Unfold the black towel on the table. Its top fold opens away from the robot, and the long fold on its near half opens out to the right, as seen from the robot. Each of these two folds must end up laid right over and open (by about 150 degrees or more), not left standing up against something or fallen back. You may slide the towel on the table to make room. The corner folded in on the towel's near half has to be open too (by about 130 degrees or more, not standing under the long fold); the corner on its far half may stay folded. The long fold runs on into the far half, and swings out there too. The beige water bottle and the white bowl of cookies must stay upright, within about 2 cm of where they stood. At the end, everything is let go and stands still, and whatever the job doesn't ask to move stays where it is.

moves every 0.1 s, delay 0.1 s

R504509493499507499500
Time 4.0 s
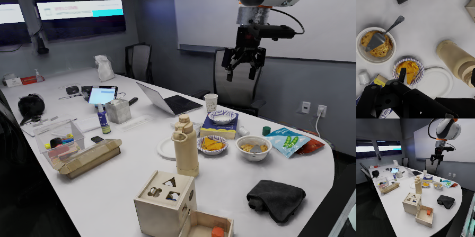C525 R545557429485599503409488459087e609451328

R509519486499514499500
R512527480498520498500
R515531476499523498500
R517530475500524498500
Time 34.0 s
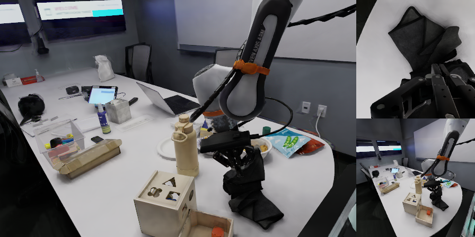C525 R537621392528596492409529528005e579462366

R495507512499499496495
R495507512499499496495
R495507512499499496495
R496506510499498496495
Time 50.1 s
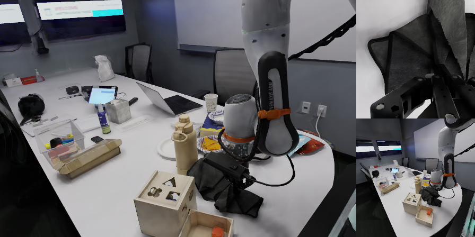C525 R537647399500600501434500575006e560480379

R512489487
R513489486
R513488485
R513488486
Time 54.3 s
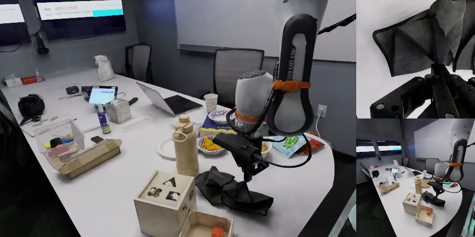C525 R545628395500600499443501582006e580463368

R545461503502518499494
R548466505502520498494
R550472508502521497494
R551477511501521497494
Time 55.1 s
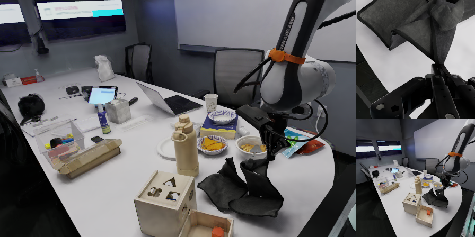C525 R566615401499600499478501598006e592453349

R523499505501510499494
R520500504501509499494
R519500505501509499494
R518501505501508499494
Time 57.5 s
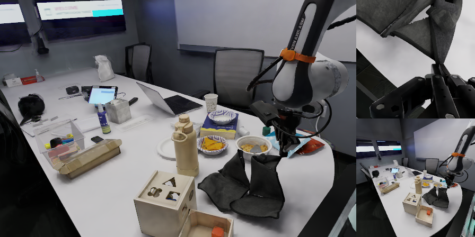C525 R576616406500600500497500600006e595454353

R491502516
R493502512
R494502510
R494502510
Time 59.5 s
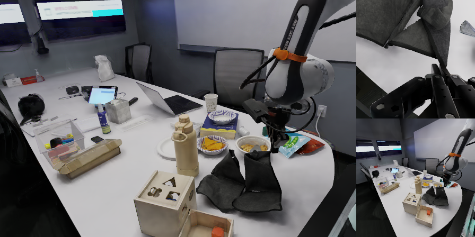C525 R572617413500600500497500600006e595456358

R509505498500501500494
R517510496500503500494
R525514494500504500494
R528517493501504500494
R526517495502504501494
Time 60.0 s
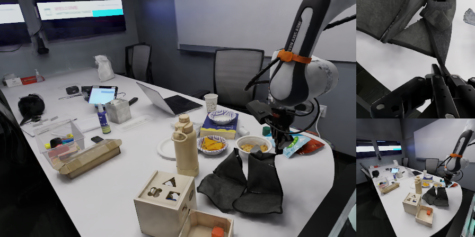C525 R579619412502600498500502600006e596456361

R522516496502504502494
R516513497502503502494
R508509498502502502494
R505507499502501502494
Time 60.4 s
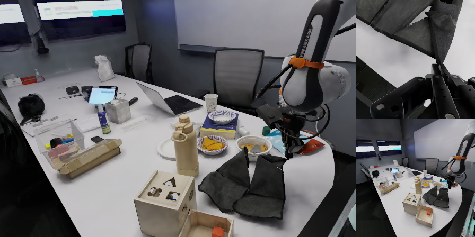C525 R586623412502600498504502600006e598458365

R503505500502501502494
R504504501502501502494
R505504502502501502494
R505505503502501502494
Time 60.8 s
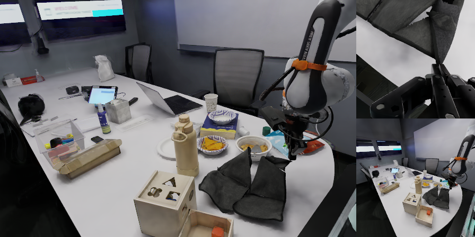C525 R588625411502600497505502600006e599459367

R506505503503500502494
R505504504503500502494
R503503504503499502494
R499502503502499502494
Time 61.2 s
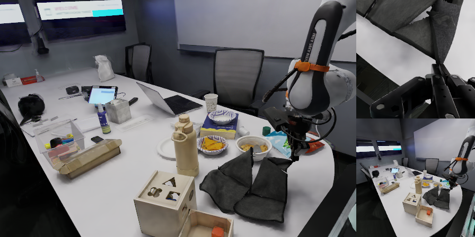C525 R591626411502600498507502600006e599460369

R497501503502499502494
R497501503502499502494
R497500503502499502494
R498501502
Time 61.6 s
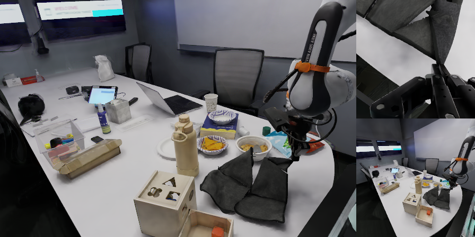C525 R590626412502600498507501600006e599460369

R498500501
hold
hold
hold
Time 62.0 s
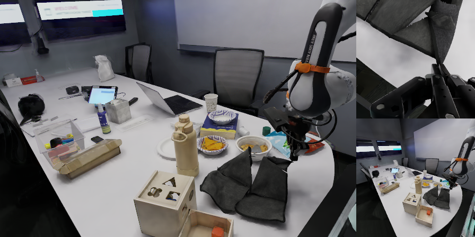C525 R590626412501600499506501600006e599460370

hold
hold
hold
R497499503
R494498507
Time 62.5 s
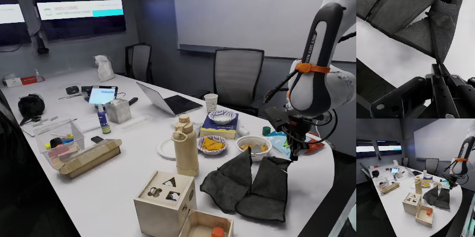C525 R590626412500600499505500600006e600460370

R493499511
R493500516
R499505517
R504511517
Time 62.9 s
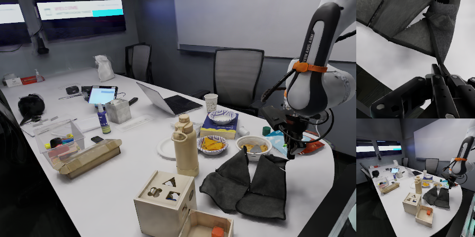C525 R588626415500600501505499600006e599460371

R509517515
R512521514
R514522512
R512520511
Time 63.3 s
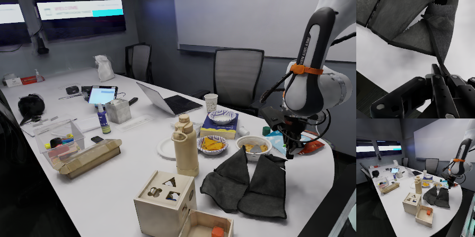C525 R589629418500600500506500600006e600463375

R510518510
R507513508
R506511508
R506510507
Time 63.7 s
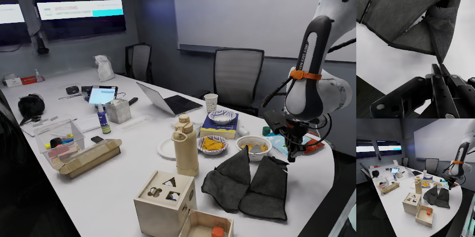C525 R592633419499600499507501600006e600466380

R507510507
R507510507
R506510507
R505508506
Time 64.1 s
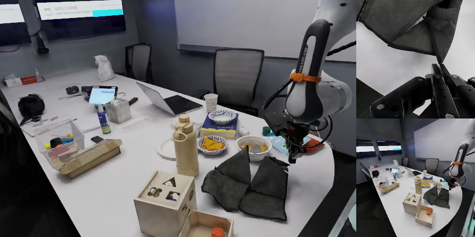C525 R593635420499600499507501600006e600468382

R504505506
R503503505
R502502505
R502502504
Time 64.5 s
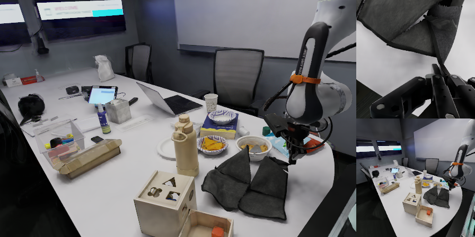C525 R593636420499600499507501600006e601469384

R502502504
R502502504
R500501503
hold
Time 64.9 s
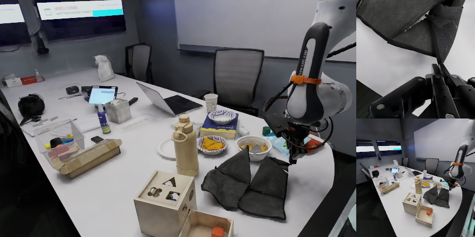C525 R594636421500600500505500600006e600469384

hold
hold
hold
hold
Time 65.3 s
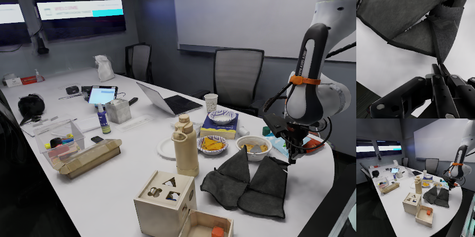C525 R594637422500600500506500600006e600470384

hold
hold
hold
R503505503
R506510507
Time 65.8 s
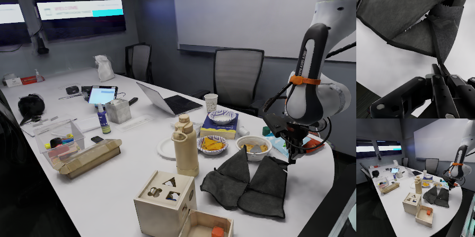C525 R594637422500600500506500600006e600470385

R508515511
R510518513
R507515510
R506516509
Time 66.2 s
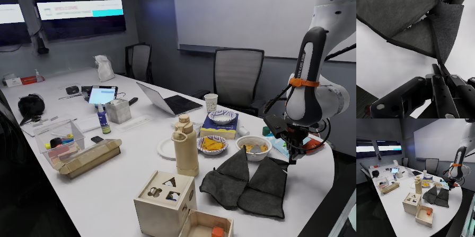C525 R595639424501600499507501600006e600472387

R505516508
R505515507
R504512506
R503511505
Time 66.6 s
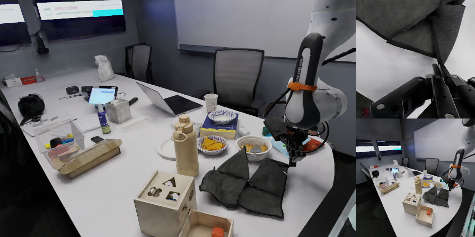C525 R597644425502600498507502600006e600476391

R503511505
R503511505
R503511504
R502511504
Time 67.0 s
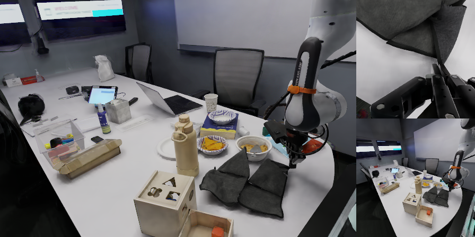C525 R597646426502600498507502600006e600478393

R502508503
R501505503
R501503503
R501502503
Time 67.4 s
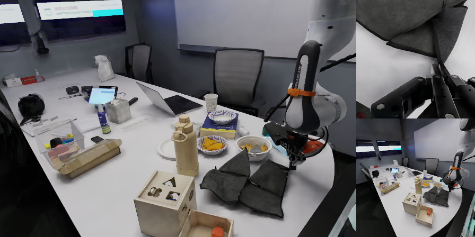C525 R598648426501600498507502600006e600480395

R500501503
R500501502
R501501502
hold
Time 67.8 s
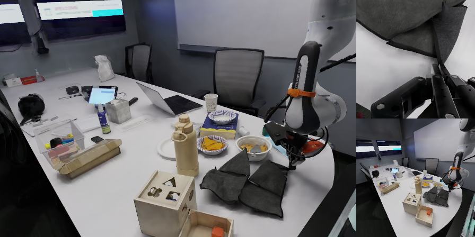C525 R597648427501600499507501600006e600480395

hold
hold
hold
hold
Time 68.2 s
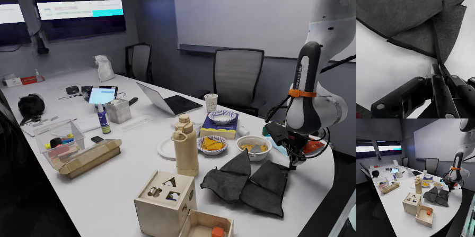C525 R598648427501600500506500600006e601480395

hold
hold
R498500500500500500516
R498500500500500500516
R498500499500500500515
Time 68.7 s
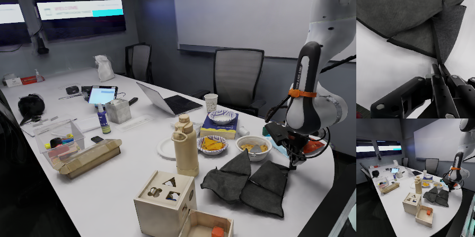C525 R598648427501600500506500600015e601480395

R499500499500500500506
hold
hold
hold
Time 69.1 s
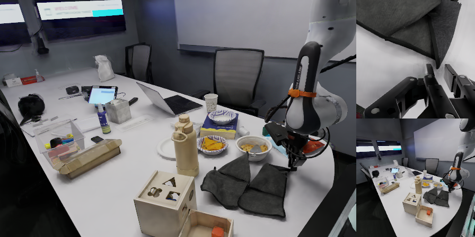C525 R598648427500600500506500600022e601479394

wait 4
R500482499
R500465499
R497448498500500500540
R496435493499500499540
R488429484499500499540
R480427476498500498540
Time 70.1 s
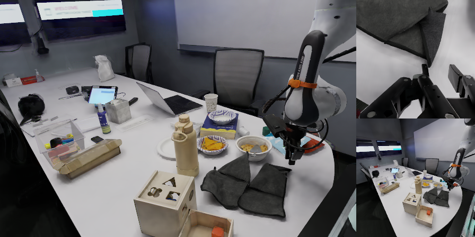C525 R594636429499600501506499600043e602471385

R471430469498500498540
R467433466498500498534
R467436465498500497525
R470437465499500497516
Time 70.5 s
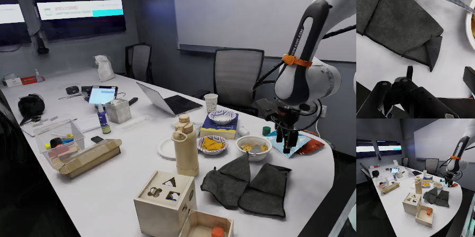C525 R583621425498600501506499600076e601460369

R484453473499500497506
R496469480499500497500
R505483485
R507493488
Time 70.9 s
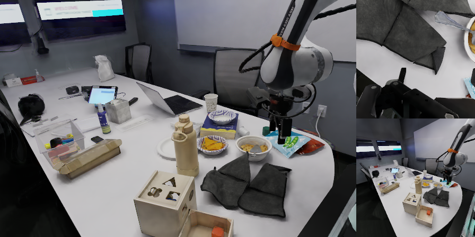C525 R576608420499600502506498600087e595453351

R505497490
R504497492
R503496495
R502496497
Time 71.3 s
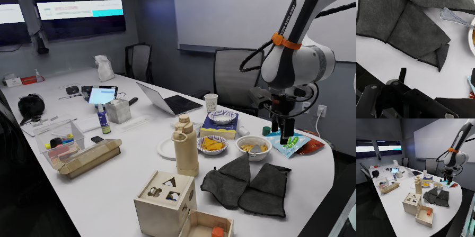C525 R577608418500600499506501600087e595453349

R501496498
R500498499
hold
hold
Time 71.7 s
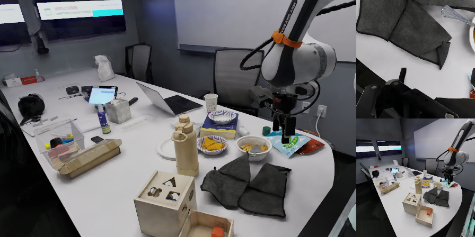C525 R578607417500600499506501600087e595453347

hold
hold
hold
hold
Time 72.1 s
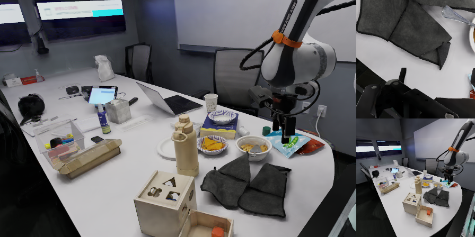C525 R578607417501600499506501600087e595453347

hold
hold
hold
hold
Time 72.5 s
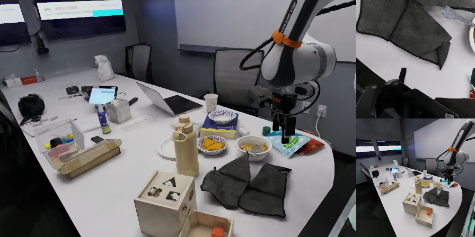C525 R578607417501600499506501600087e595453347

hold
hold
hold
hold
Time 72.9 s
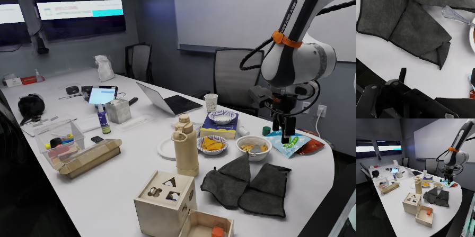C525 R578607417500600499506501600087e595453347

done
